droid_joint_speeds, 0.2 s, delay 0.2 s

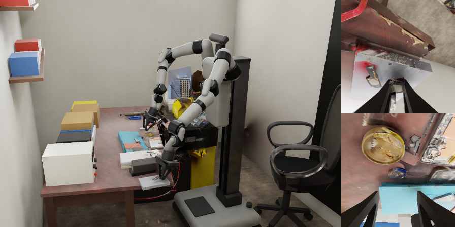R joints -72 36 -97 -101 -61 -2 -47, 436 -68 64, 47 1 -88, 0 100 1, 48. L joints -53 36 -54 -30 -95 -43 -2, 508 459 29, 32 12 -94, -37 93 0, 14. Camera 925 1694 822, -33 -88 -34, -94 35 0

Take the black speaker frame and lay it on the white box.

[0.04, -0.03, 0.01, 0.08, -0.02, 0.00, 0.03, 0.46, 0.00, 0.01, -0.01, 0.00, 0.03, 0.00, 0.00, 1.00]
